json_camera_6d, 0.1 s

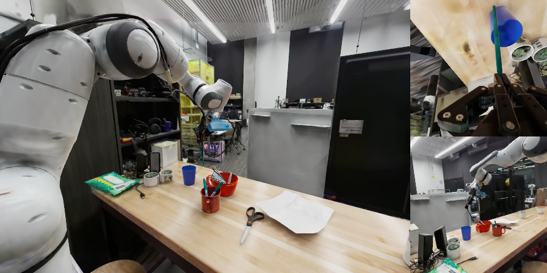R -32 24 904, -36 77 53, -80 4 -60, 5. Camera 447, -1 -98 -19
{"arm": {"position": [-0.032, 0.024, 0.904], "rotation": [0.490, 0.634, -0.598, -0.796, 0.044, -0.604], "gripper": 0.005}}

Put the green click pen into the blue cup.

{"arm": {"position": [-0.078, 0.020, 0.908], "rotation": [0.616, 0.594, -0.517, -0.693, 0.097, -0.714], "gripper": 0.000}}
